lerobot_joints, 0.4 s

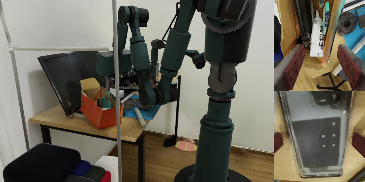R joints 139 -97 45 65 30 -105 -151, 453 -216 17, 0 0 -100, 29 -96 0, 86. L joints -106 -94 116 -141 1 142 -14, 363 369 164, 26 -6 -96, -20 -98 0, 38. Camera -93 964 381, 48 -83 -30, -87 -50 0
{"right_j1.pos": 139.2, "right_j2.pos": -96.9, "right_j3.pos": 45.2, "right_j4.pos": 65.2, "right_j5.pos": 29.7, "right_j6.pos": -105.0, "right_j7.pos": -151.3, "right_grip.pos": 100, "left_j1.pos": -106.2, "left_j2.pos": -94.4, "left_j3.pos": 116.3, "left_j4.pos": -140.6, "left_j5.pos": 1.1, "left_j6.pos": 142.0, "left_j7.pos": -14.3, "left_grip.pos": 44}

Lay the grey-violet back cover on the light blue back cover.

{"right_j1.pos": 139.3, "right_j2.pos": -95.5, "right_j3.pos": 42.4, "right_j4.pos": 64.9, "right_j5.pos": 32.2, "right_j6.pos": -103.0, "right_j7.pos": -150.8, "right_grip.pos": 72, "left_j1.pos": -106.2, "left_j2.pos": -94.4, "left_j3.pos": 116.3, "left_j4.pos": -140.6, "left_j5.pos": 1.1, "left_j6.pos": 142.0, "left_j7.pos": -14.3, "left_grip.pos": 44}
